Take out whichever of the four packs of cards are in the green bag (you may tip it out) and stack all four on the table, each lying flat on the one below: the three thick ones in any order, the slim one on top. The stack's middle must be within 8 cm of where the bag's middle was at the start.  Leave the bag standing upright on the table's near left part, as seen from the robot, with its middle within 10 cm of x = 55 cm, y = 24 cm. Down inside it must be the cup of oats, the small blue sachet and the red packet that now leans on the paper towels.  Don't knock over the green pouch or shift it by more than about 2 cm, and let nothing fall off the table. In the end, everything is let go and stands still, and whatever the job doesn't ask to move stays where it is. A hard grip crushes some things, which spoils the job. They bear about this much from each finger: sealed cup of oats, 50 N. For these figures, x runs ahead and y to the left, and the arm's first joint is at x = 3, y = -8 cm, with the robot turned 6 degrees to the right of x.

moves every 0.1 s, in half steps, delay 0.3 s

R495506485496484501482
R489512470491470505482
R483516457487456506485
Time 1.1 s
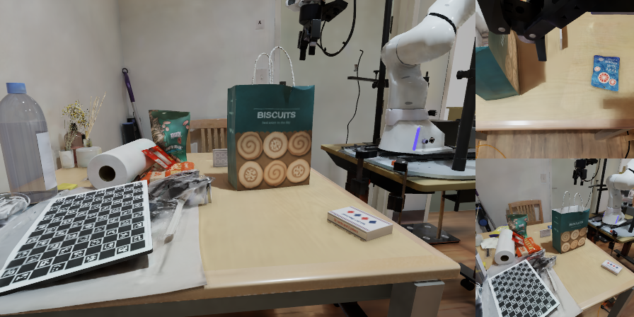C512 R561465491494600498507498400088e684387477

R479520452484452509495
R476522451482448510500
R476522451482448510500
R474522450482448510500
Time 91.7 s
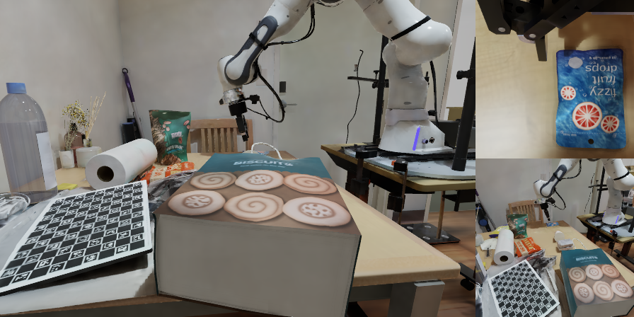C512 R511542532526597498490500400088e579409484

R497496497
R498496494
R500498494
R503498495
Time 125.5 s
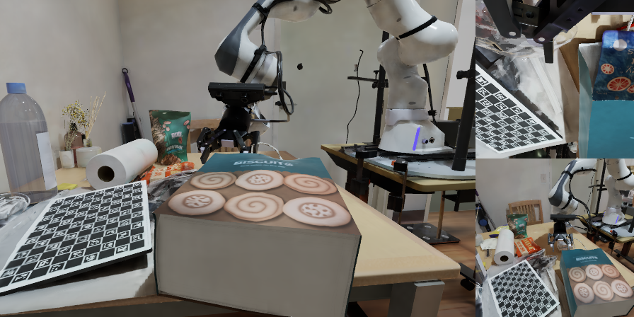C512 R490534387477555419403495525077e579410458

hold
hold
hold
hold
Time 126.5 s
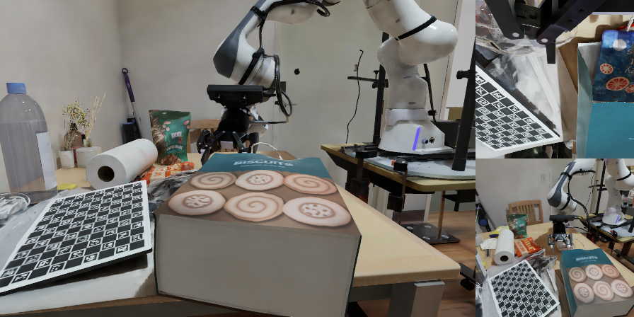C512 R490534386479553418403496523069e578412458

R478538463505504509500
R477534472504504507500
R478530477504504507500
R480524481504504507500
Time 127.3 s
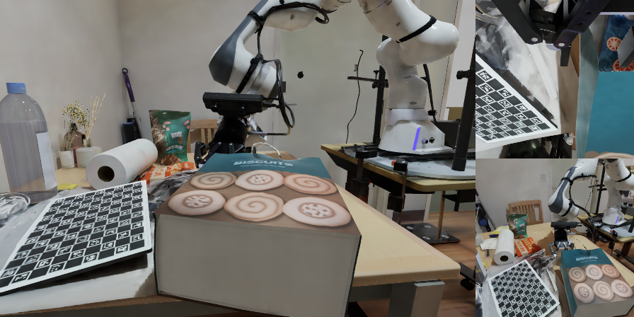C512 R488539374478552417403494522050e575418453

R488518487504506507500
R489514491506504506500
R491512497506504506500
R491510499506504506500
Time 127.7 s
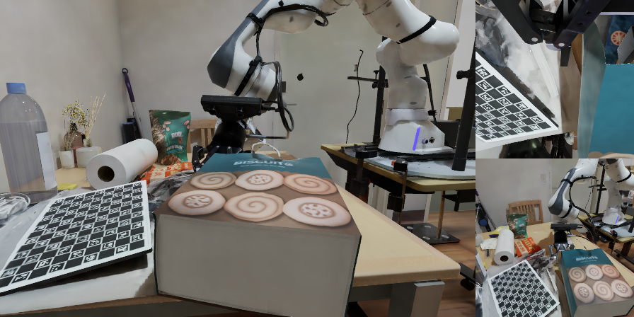C512 R487541372478551417403494522050e574420452

R494508500504504505500
R496510499504504505500
R495508497504502505500
R497506499
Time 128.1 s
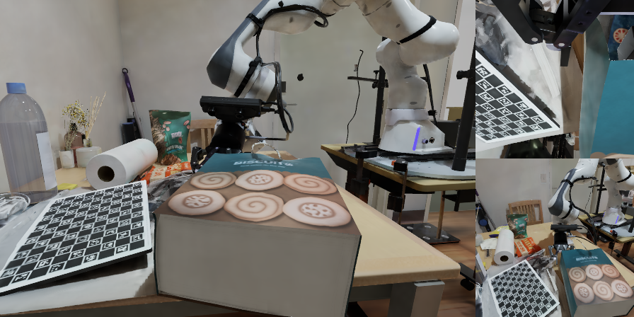C512 R486541371478552417403494522050e574421452

hold
hold
hold
hold
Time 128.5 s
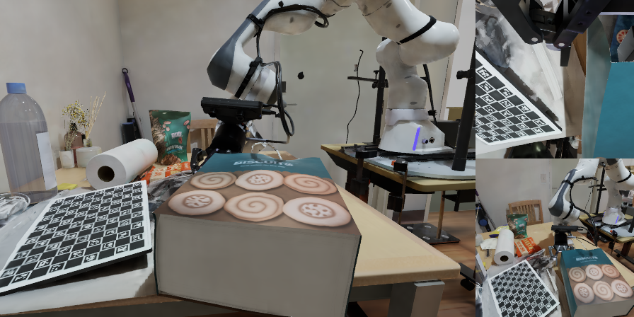C512 R486542371476553419403491523050e574422451

R500498500500500500460
R500500500500500500460
R500500500500500500460
R500500500500500500463
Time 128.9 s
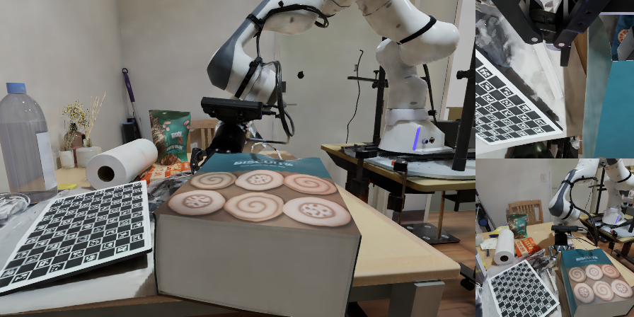C512 R485542371475553419403491523050e574422451

R500500500500500500473
R500500500500500500482
R500500500500500500491
R500500500500500500495
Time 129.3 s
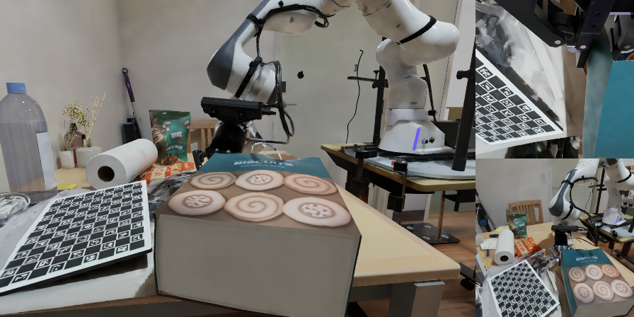C512 R485542371475553419403491523014e574422451

R500500500499500498495
R500500500499500498495
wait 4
R505468503513500496495
R512434505527500494495
R518404505541502491495
R526378504548502491495
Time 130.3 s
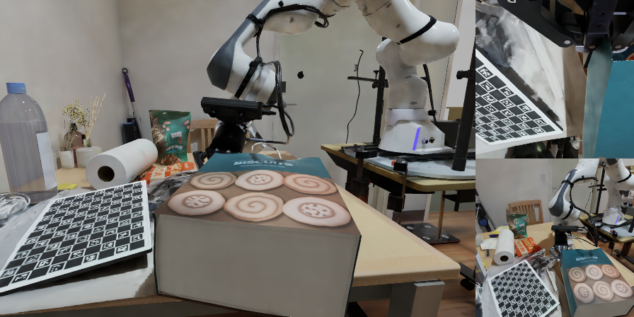C512 R485542371475553419403491523006e574422451

R538372509551502490495
R550376518551502488495
R555388529551504488495
R557400537548506487495
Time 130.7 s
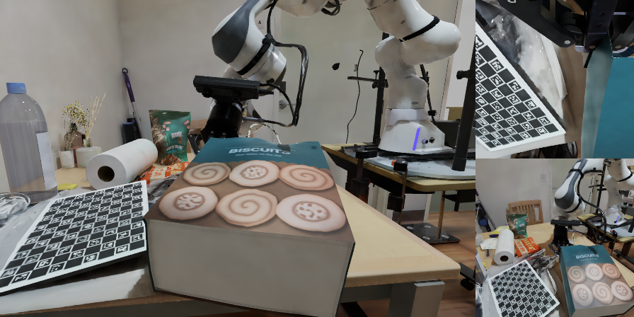C512 R484533370477568430403489521005e580415447

R559412540548506487495
R562418539548506485495
R564426539548506485495
R564430539548506485495
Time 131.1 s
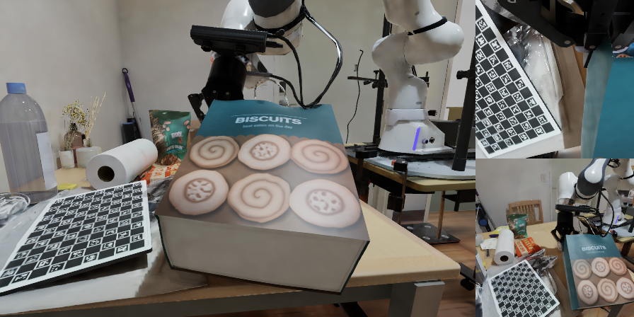C512 R487518370479582447402487518005e591404441

R562436539550506485495
R560442538549506483495
R553448536550506485495
R546452532550506486495
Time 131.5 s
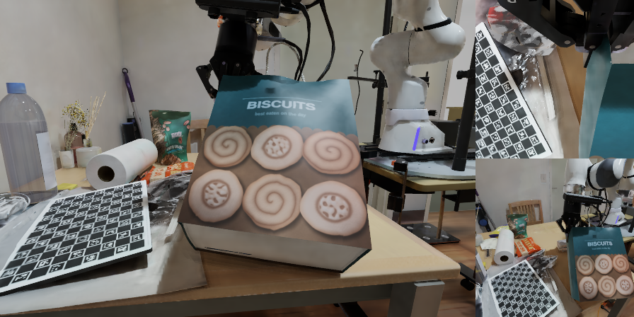C512 R494507371482594472402486515005e602398437

R542458527551506488495
R536464522551506488495
R530474516551506490495
R523484512553506490495
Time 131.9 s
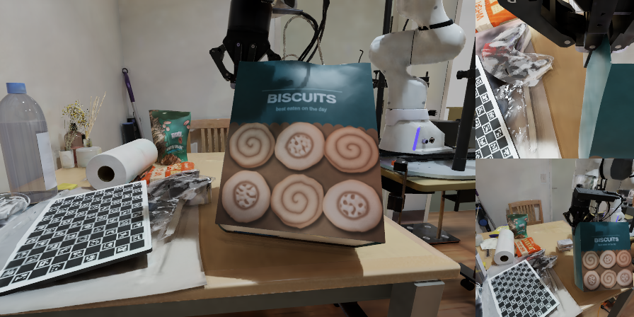C512 R502500374488599496401488512005e607397434

R516492505554506492495
R512496498554506492495
R503496501542504495495
R496496499537504497495
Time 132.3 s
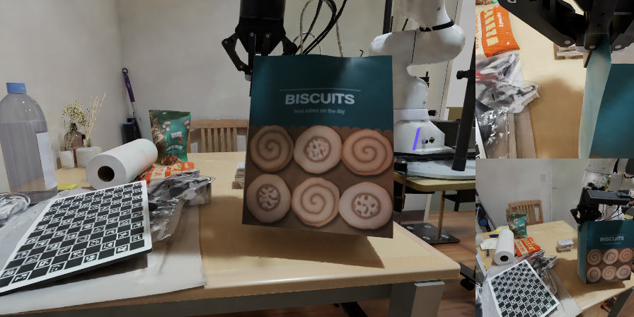C512 R508497374493598516401491510005e608399429

R495494504533504498495
R499496509534504496495
R497496511529504497495
R495500510523504499495
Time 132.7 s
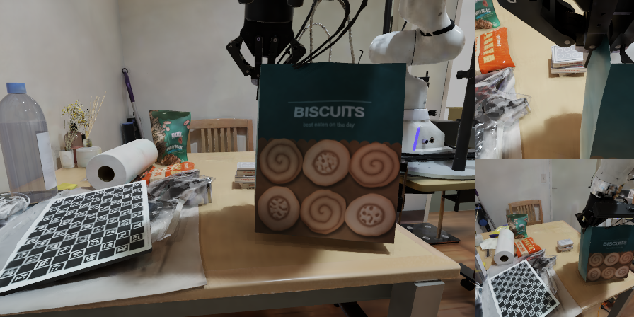C512 R511498371496593537401493509005e604411420

R492502513516504499495
R492504515515504500495
R493504519513504500495
R494502523510504499495
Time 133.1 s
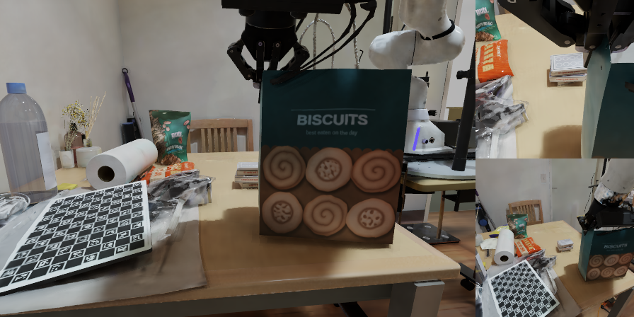C512 R511499369498589546401493508005e602419415

R495500525510504499495
R498500526510504499495
R496500526510504499495
R496500526508504500495
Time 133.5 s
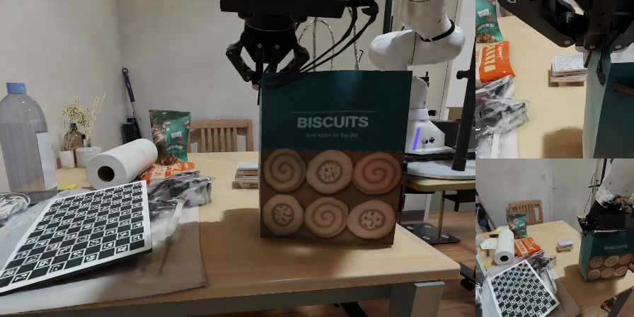C512 R511500368497588547401493508006e601422414

R496498522508504500495
R498498520506504500495
R498498515
R499496509
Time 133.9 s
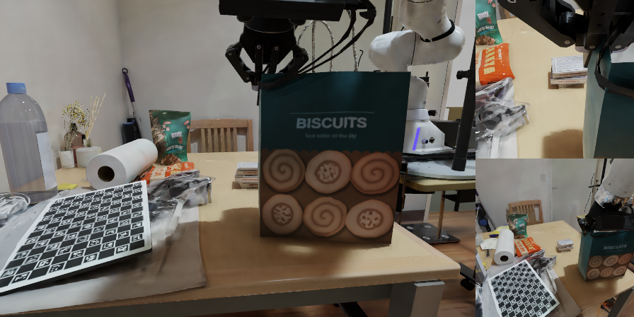C512 R511500369498587549401493508006e600423414

R499496504
R501496502
hold
hold
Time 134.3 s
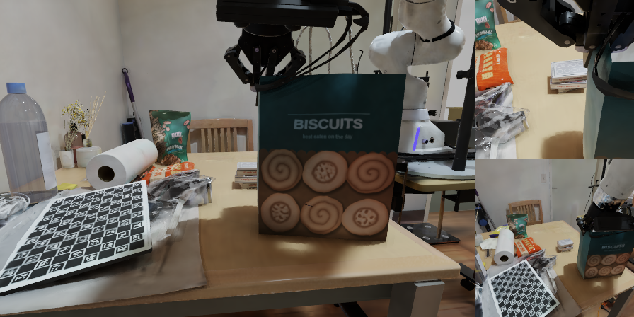C512 R510500371499586550401493509006e600423414

hold
hold
hold
hold
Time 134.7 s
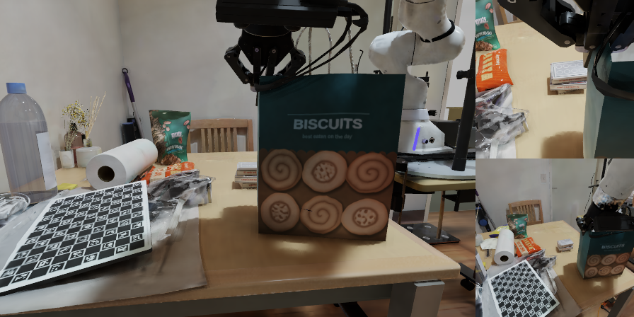C512 R510500371499586551401493510006e600423414

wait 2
R502472485500500500539
R504446472500500500539
R510430472487500500536
R514426477475500499527
R525432501459500496518
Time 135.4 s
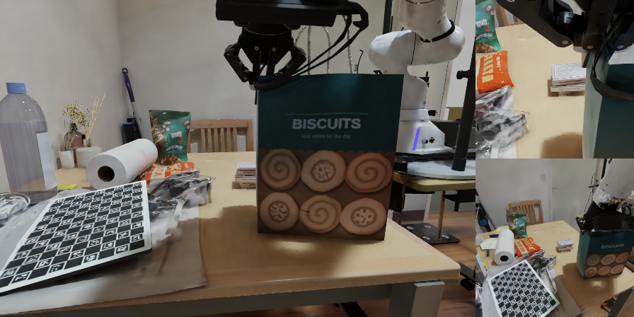C512 R510500371499586551401493510008e600423414

R539432517448500493510
R558434532438498490500
R576436541436496489500
R589442544433494487500
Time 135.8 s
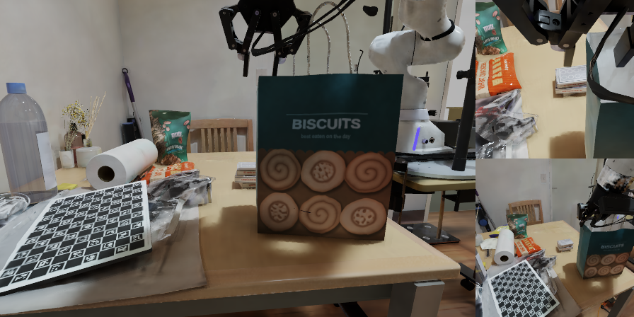C512 R509488368495590544401490510044e602417417

R597446541431494488500
R589470529448492489500
R573490519466494492500
R556508506477494494500
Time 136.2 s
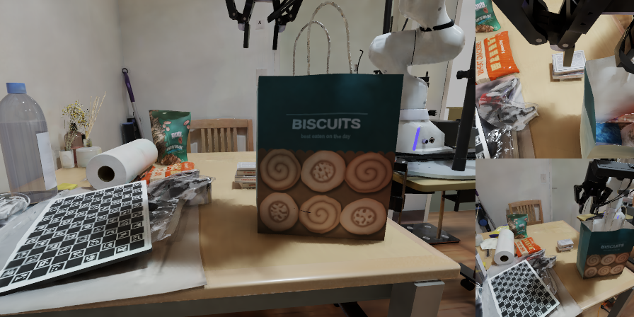C512 R511476373496598519401493514044e609398431

R541518491484494497500
R533518484487494498500
R528514483489494497500
R524508490491494497500
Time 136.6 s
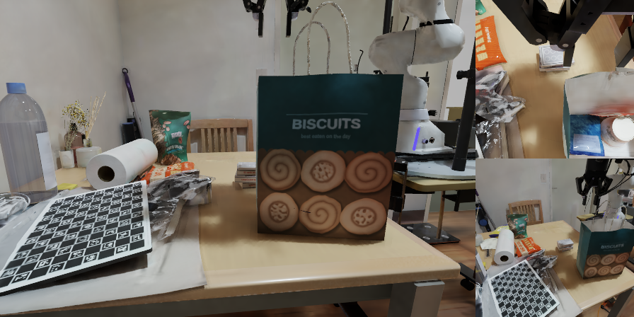C512 R517471378498600506401498514044e616387443

R516504499495496497500
R509502503
R504500505
hold
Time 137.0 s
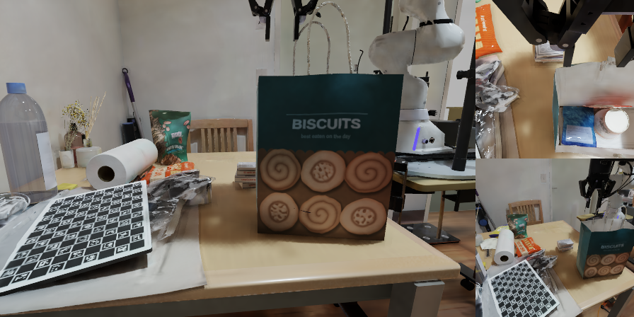C512 R520473375499600501401499512044e617386444

hold
R495502497
R495502497
R495502497
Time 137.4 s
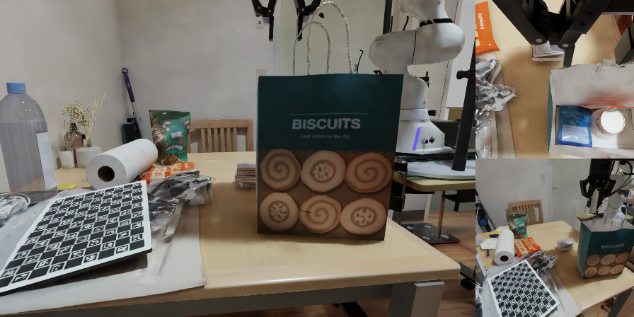C512 R521473376500600500401500511044e618385446

R496502499
R494502500
R494502500
R494502500
R494502500
R494502500
R494500500
R493500498
R495498497
R497498497
hold
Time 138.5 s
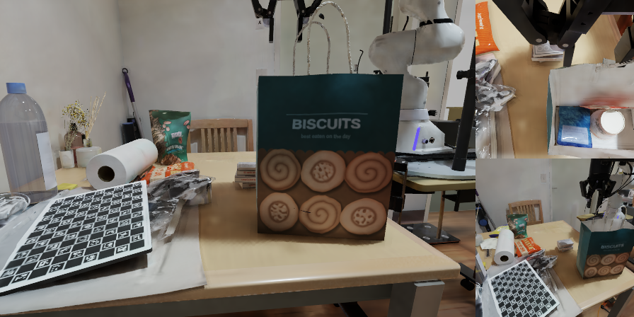C512 R521473376500600500401500511044e618386445

hold
hold
hold
hold
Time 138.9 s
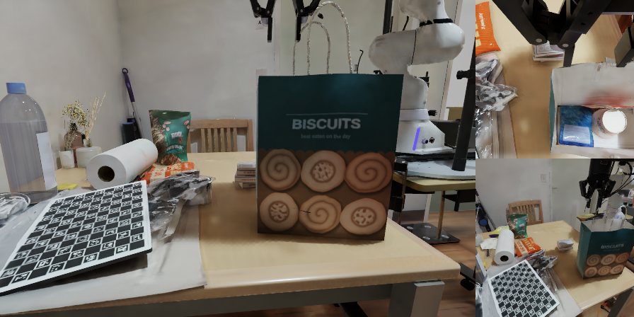C512 R521473376499600500401499511044e617386445

hold
hold
hold
hold
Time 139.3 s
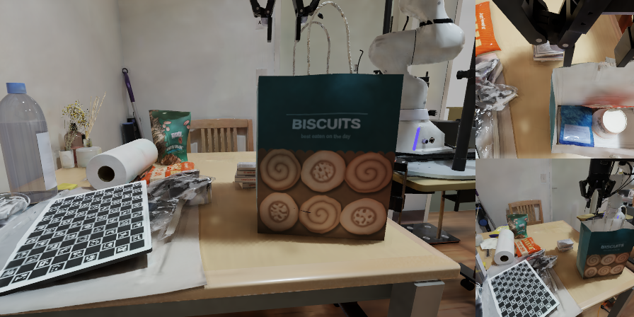C512 R521473376499600500401499511044e617386445

hold
hold
hold
hold
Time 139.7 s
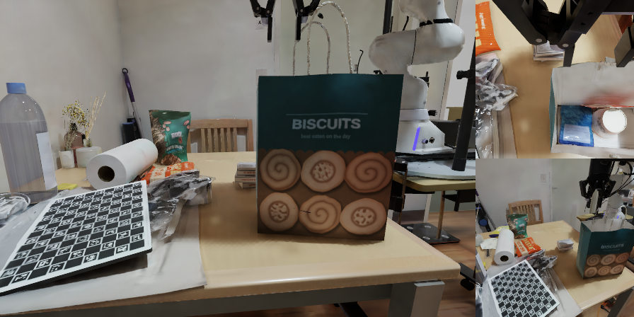C512 R521473376499600500401499511044e617386445

hold
hold
hold
hold
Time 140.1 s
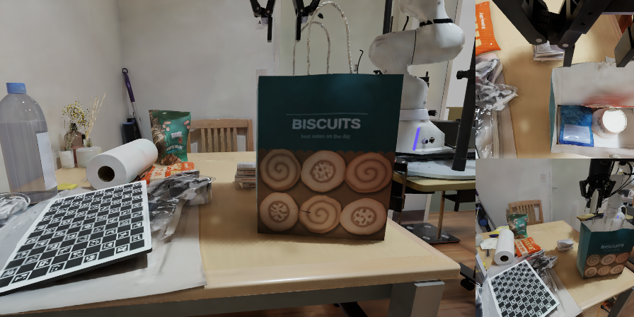C512 R521473376499600500401499511044e617386445

done
